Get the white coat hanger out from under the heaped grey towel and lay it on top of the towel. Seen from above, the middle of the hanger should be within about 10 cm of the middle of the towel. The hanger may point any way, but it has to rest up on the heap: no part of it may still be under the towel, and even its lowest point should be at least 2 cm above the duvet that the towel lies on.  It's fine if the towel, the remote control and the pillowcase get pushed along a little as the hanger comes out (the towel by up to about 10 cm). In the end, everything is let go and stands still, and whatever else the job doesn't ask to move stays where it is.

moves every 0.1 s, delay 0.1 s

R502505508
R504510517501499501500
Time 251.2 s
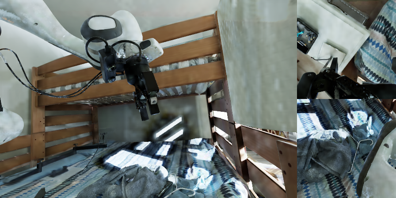C494 R502505336517597485471519594088e375419327

R507517529502498502500
R510522540503498502500
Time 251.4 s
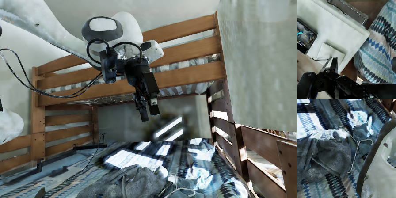C494 R502507339516598485469519593088e376419327

R511523543504499502500
R513523545504499502500
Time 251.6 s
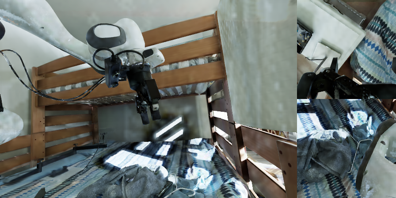C494 R503511344515598487468518593088e379418328

R514522545504500503500
R515522547505500503500
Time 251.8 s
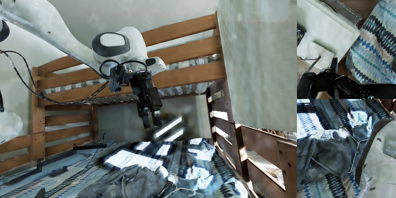C494 R504515350514598488466516593088e383418329

R514516537504500502500
R514517538504500502500
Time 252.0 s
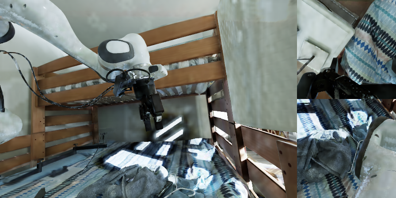C494 R505518356512599490465514593088e387418330

R515518539504500502500
R515520545504499502500
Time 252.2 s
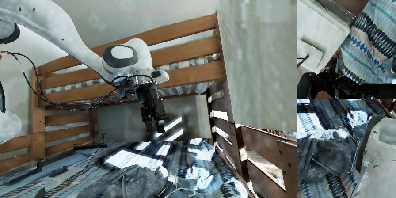C494 R506521360511599491465512593088e391418331

R513516537504500502500
R513517539504500502500
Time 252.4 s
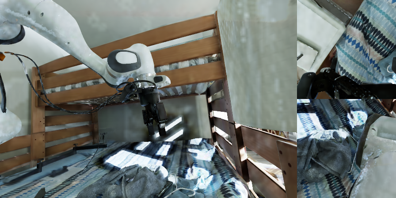C494 R508524366510599492463511592088e395418332

R514518540504500502500
R515520545504500503500
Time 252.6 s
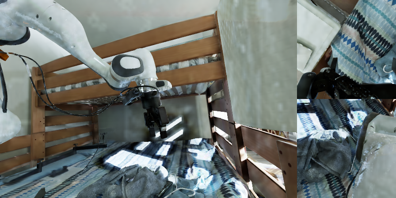C494 R509527370510599494462509592088e399418334

R513516538504500502500
R513517539504500502500
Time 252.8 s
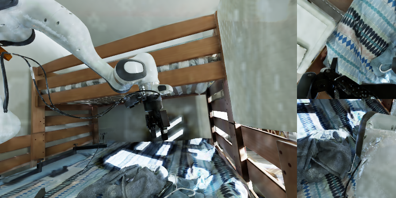C494 R510530376508600495461508592088e403419335

R514519541504500502500
R514520545504500503500
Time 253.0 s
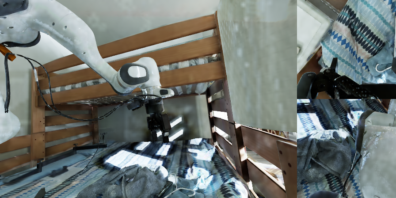C494 R511533380507600496460506592088e407420337

R512516538504500502500
R513518540504500503500
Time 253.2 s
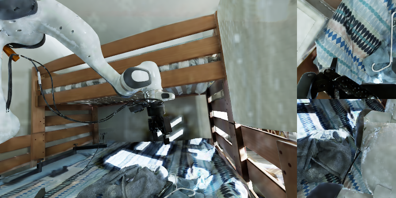C494 R512536386506600498459504591088e411421338

R514519541504500503500
R515521546504500503500
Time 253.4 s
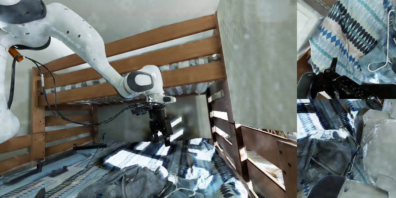C494 R513539390504600499458503591088e415423340

R513517539504500502500
R513519540504500502500
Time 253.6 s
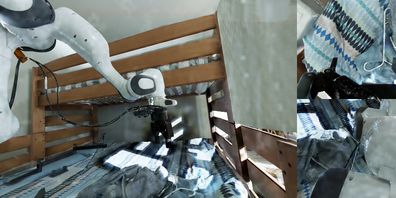C494 R515542395503600500457501590088e419424342

R514521541504500502500
R514523545504500503500
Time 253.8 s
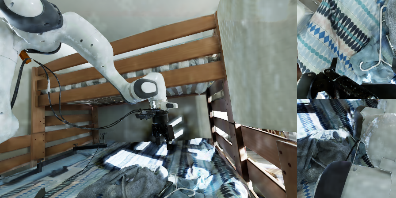C494 R516545400502600501457500590088e423426344

R512519538504500502500
R513521539504500502500
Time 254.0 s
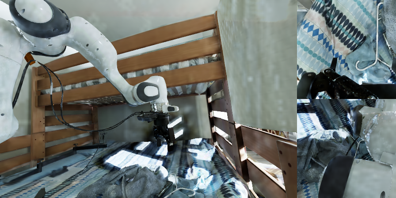C494 R517548405501600503456498590088e426429346

R514523539504501502500
R514526543504501503500
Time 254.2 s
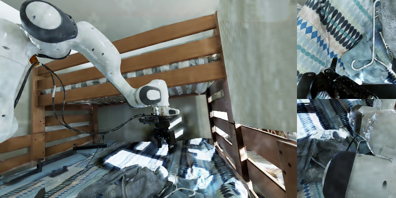C494 R518551409500600504455497589088e430431348

R512521537504501502500
R512525537504500502500
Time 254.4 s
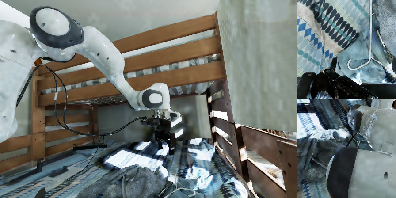C494 R519555414499600505454495589088e433434350

R512528536504500502500
R513531539504500502500
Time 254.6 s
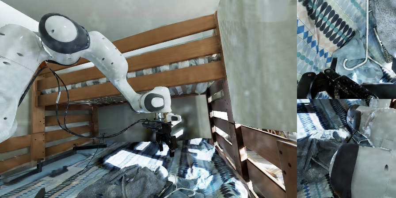C494 R520559418498600506454493588088e437437352

R511525533503501502500
R511526530503501502500
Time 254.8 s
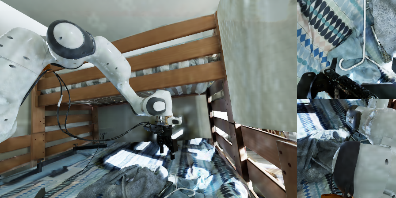C494 R521564422497600507453492588088e440441354

R510524527503501502500
R510522525503501501500
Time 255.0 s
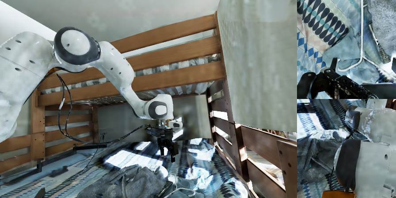C494 R521568425496600508453491588088e443444356

R509520523
R508517520
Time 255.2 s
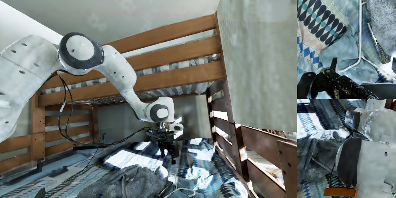C494 R522571427495599509453490587088e445447357

R507511517
R506508515
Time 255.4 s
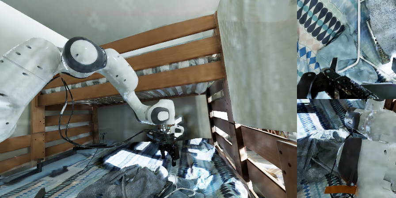C494 R523574429495599509452489587088e446449358

R506506513
R506506512501501500500
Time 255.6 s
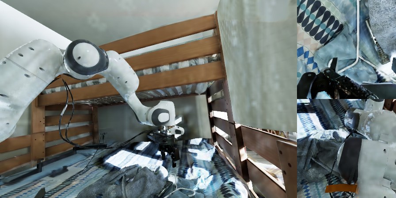C494 R523575430494599510452489587088e447450359

R506507512
R506508512
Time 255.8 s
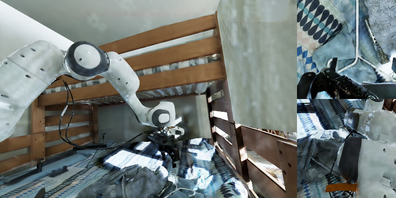C494 R523576431494599510452489587088e447451359

R506507511
R505505510
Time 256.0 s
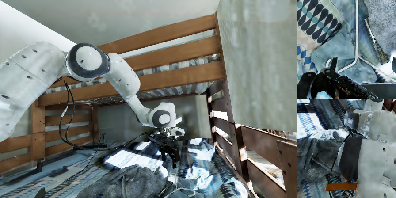C494 R523577432494599510452488587088e448452360

R505502508
R505500507
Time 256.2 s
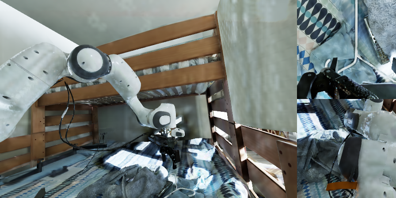C494 R523578432494599510452488587088e448453360

R504499506
R504499505
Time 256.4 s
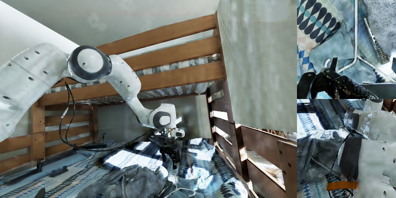C494 R524578433494599510452488587088e449453360

R503499504
R502500503
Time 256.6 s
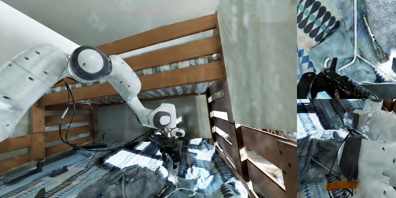C494 R524578434494599511453488587088e449453361

hold
hold
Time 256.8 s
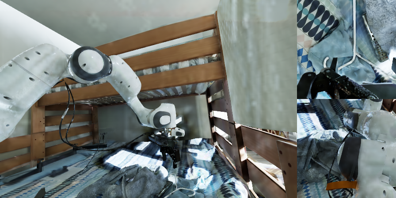C494 R524578434494599511453488587088e449454361

hold
R501500498
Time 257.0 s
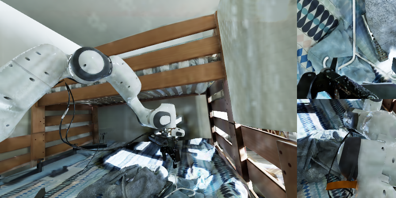C494 R524578434494599511453488588088e449454361

hold
hold
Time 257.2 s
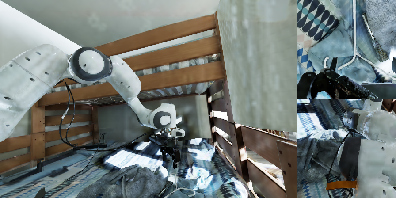C494 R525578434495599511453488588088e449454361

hold
hold
R497509500500500501460
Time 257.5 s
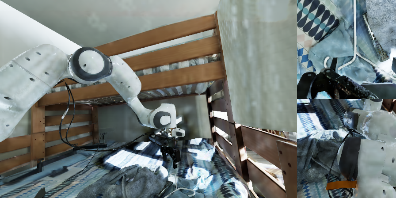C494 R525578434495599510453488588088e449454361

R495518500501500501460
R492531500501500500460
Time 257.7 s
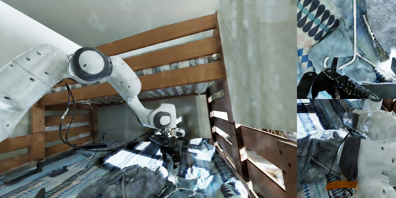C494 R524579434494599510453488588076e449455361

R491542501501500500460
R490544500500499500460
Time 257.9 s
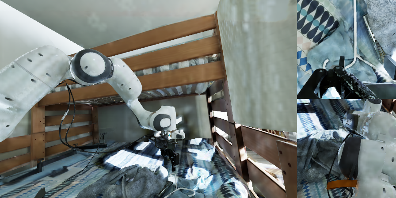C494 R523584434494599511453488588058e450457362

R490546501500499500469
R491546501500499499478
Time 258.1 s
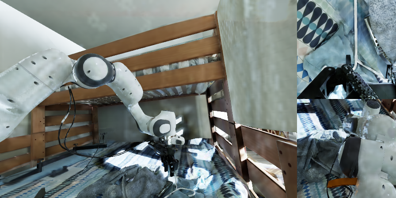C494 R521591434493599510453487588039e452460363

R493545502500499499488
R495545503
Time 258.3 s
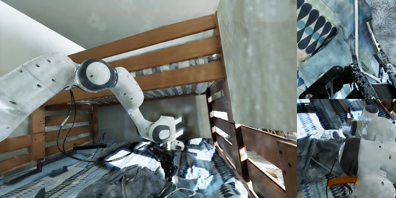C494 R520598434493599511453487588026e453463365

R498542504
R501534504
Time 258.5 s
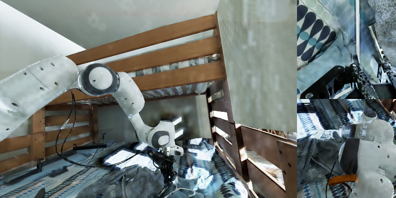C494 R518605435492599510453487587027e454467366

R503529504
R504524504
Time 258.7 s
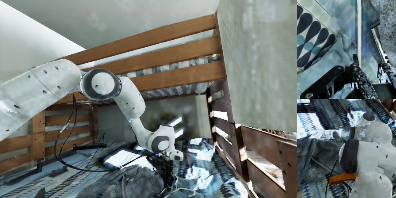C494 R518610435492599510453487587027e455470367

R504520504
R504514504
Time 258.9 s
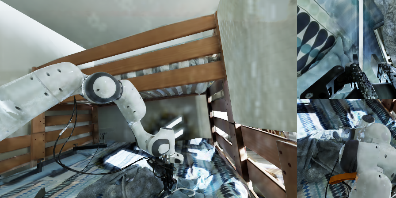C494 R518613435492599510453487587027e456473368

R504512503
R504510503
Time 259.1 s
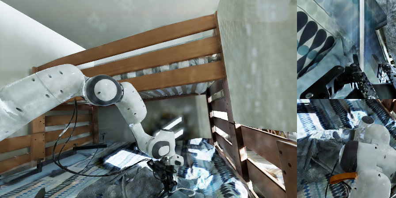C494 R518615436492599510453487587027e456475368

R503510502
R503510502
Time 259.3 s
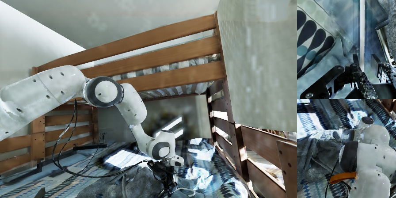C494 R518616436493599510453487587027e456476369

R502511502
R503511502
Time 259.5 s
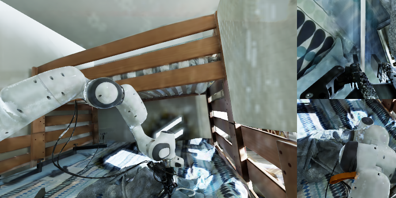C494 R518617436493599510453487587027e456477369

R503509502
R503506501
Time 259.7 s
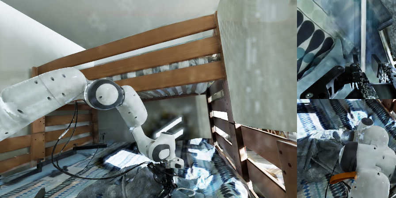C494 R518619436492599510453487587027e457478369

R503504501
R503502501
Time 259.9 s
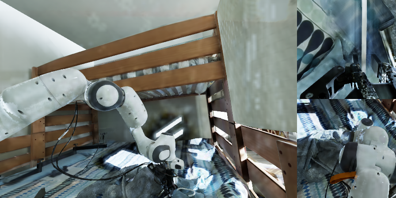C494 R518619436493599510453487587027e457478369

R503501501
R502501501
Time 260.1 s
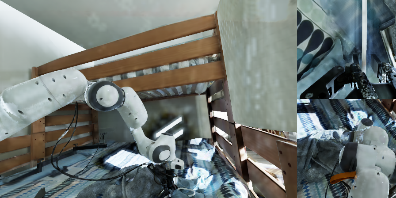C494 R518619436493599510453488587027e457479370

hold
hold
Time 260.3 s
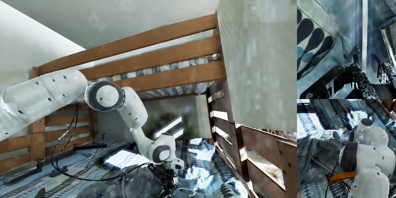C494 R518619436494599510453488587027e457479370

hold
hold
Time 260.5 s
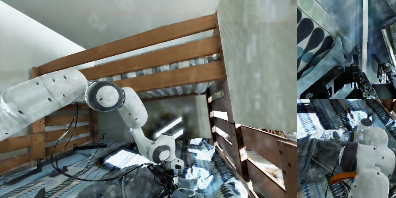C494 R518620436494599510453488587027e457479370

hold
hold
R500500500501500500474
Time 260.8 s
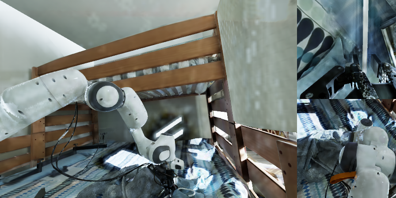C494 R518620436494599510453488587027e457479370

R500500500501500500474
R499500500501500500476
